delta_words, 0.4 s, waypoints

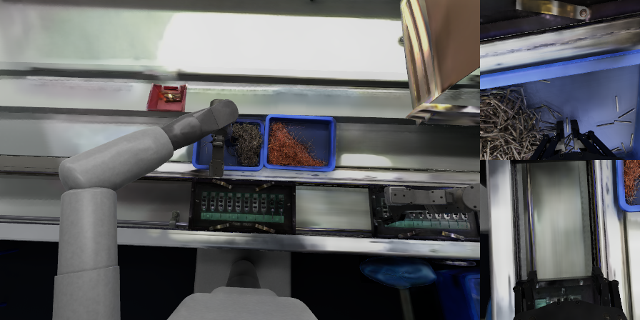R 393 807 62, -48 88 2, 4 0 100, 71. L -61 899 272, 0 100 0, -99 0 13, 9. Camera 917, -1 97 24, 100 1 0

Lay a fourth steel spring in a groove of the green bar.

R right 0 tipaway 0 open 1 L down 6 tipaway 0 close 9
